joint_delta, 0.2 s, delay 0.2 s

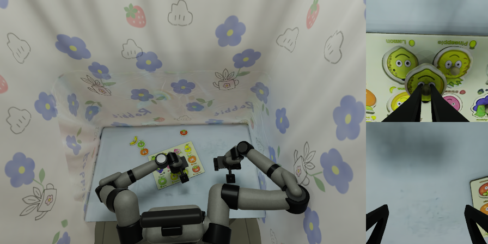R joints -1 104 -1 -139 -35 -53 -52, 304 -271 136, 1 0 -100, 1 100 0, 89. L joints -31 33 -62 -115 -53 -6 -89, 339 -12 47, -2 1 -100, -33 94 1, 11. Camera -98 -44 1299, 52 -1 -85, -6 -100 -2

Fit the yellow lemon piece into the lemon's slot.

R500500500500500500500499 L487453469542487535525489
